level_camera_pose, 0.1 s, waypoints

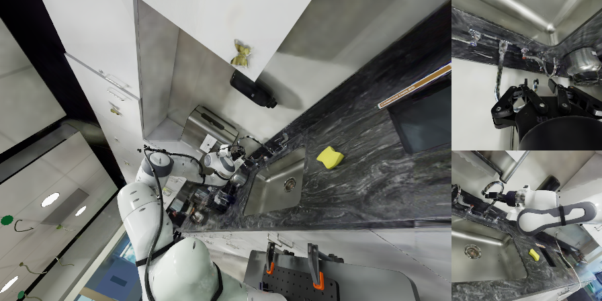R -182 261 1065, 24 61 75, -95 0 30, 58. Camera 477, -19 13 97, 55 84 0
R454565516524561575405500530058

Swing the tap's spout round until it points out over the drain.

R457570525523562575405500530058
